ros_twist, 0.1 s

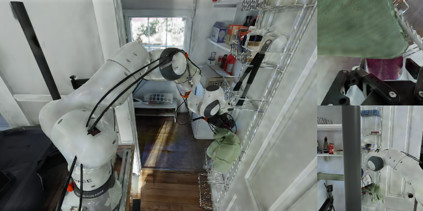R 678 399 -20, 47 8 -88, -45 88 -16, 81. Camera 192 -282 592, 6 84 -53, 100 -6 0

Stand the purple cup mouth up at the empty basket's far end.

twist: {linear: {x: 0.012, y: 0.011, z: 0.003}, angular: {x: -0.11, y: -0.01, z: -0.02}}
gripper: {position: 0.080}
